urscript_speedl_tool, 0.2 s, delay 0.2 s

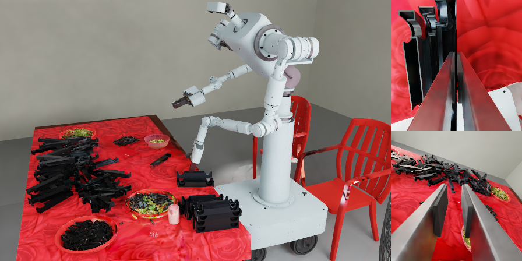R -127 628 2183, -88 35 -32, -43 -29 86, 18. L -25 911 1826, -25 97 -1, -1 1 100, 2. Camera 964, 0 34 94, 100 0 0

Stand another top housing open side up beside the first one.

speedl(in_tool([0.000, 0.000, 0.000, 0.00, 0.00, 0.00]), a=5) # right
rq_move(207) # right
speedl(in_tool([-0.008, -0.010, 0.044, 0.00, 0.00, 0.00]), a=5) # left
rq_move(255) # left
